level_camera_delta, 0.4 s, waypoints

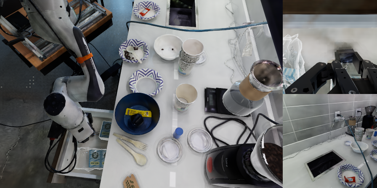R -244 845 232, 7 100 0, 10 -1 99, 29. Camera 723, 0 89 46, 100 0 0

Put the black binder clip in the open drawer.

R502499499500500500490
